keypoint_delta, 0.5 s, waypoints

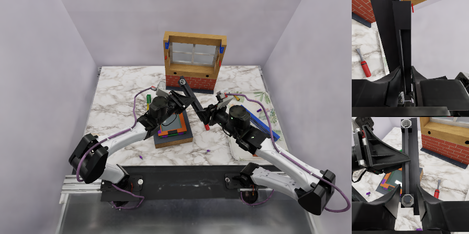R 123 693 428, -59 22 78, 81 20 56, 33. L 71 690 485, 65 11 76, 32 -94 -14, 20. Camera 949, 0 87 50, 100 0 0

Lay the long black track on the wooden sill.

R483498520506500506499496500 L500501500492522503505485497
